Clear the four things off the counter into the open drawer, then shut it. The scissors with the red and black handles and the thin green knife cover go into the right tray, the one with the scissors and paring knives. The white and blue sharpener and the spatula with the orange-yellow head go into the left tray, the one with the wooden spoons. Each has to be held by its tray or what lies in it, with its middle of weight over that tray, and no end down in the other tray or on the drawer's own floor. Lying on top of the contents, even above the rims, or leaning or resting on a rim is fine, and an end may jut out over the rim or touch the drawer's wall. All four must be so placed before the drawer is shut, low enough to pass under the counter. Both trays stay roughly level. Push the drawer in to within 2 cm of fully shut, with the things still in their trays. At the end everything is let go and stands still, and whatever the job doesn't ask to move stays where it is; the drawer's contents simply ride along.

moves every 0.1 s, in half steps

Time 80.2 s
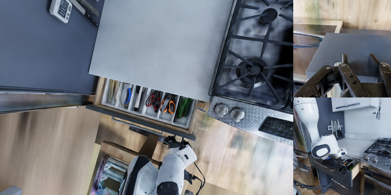C601 R511683196516597520404511525039e468527143

R531552613515496493500
R533556616515496493500
R535558615515498493500
R534558608515498493500
R533558609516498498500
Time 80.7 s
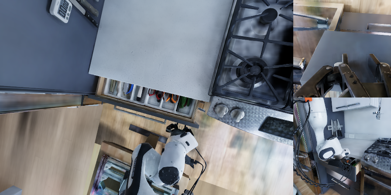C601 R515688213520594530404512524039e477535153

R532560612516500500500
R528558607515500503500
R528558613518498504500
R529558617521498504500
R526554607518498504500
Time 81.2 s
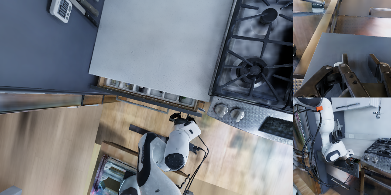C601 R519693228519591537404510524039e485544159

R526554604518500504500
R524552601517500505500
R516544582514500504500
R514538576512500503500
R513536569510500503500
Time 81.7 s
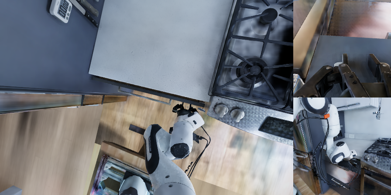C601 R523697240518588544403507525039e491552163

R508532555507500502500
R508530552507500502500
R506528549
R504528548
R503528543
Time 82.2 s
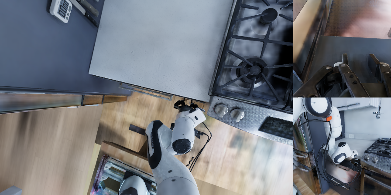C601 R525698245518587546403506525039e493555164

R503528543
R502528542
R502526542
R501526543
R500526538
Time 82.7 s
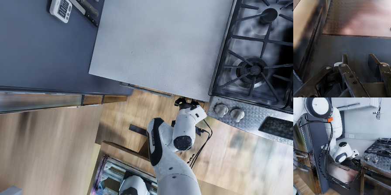C601 R526698249518586547403506525039e493557165

R499526531
R498528527
R497528522
R496528521
R495528519
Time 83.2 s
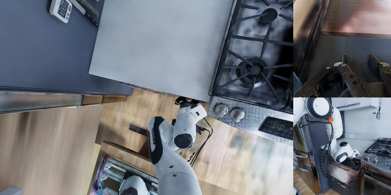C601 R526699251517586547403506525039e493558166

R495526517
R497520512
R499514508
R501510504
R502504503
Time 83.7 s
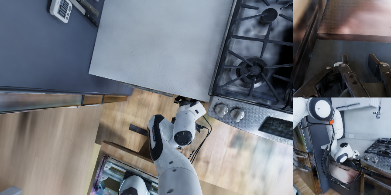C601 R525701252516587547403505524039e494560168

R502502503
R502502503
R494492477
R485482448
R481478436
R469464415500500500540
R461452406500498500540
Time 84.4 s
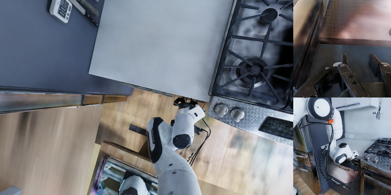C601 R524700248517587547403506525046e493558166

R456444405500498500540
R456444412500498500537
R448438408501500502529
R441430402501500502520
R449442416500500503511
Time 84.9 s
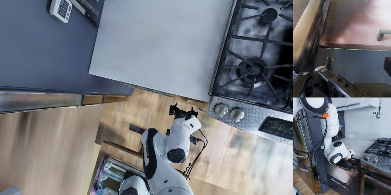C601 R518694237517586548403505525087e492550160

R462456433
R474468451
R483476465
R484482470
R486484473
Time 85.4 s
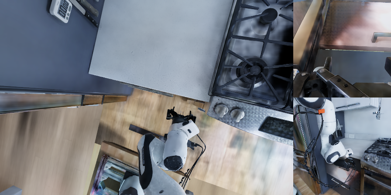C601 R516690233516587547403505525088e490546157

R487486474
R492488481
R494492489
R498496497
hold
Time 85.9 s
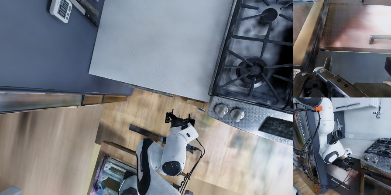C601 R514688229516587547403505525088e489543155

R502502506
R502504506
R502504506
R502504506
R502504506
R502504506
R502504506
R502504506
R501506504
R500506503
R498506501
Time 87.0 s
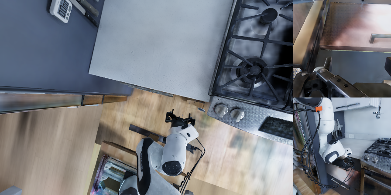C601 R514688230516587547403505525088e489543155

R498506501
hold
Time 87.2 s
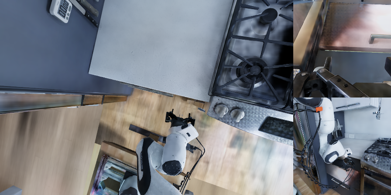C601 R514689230516587547403504525088e489544155

done
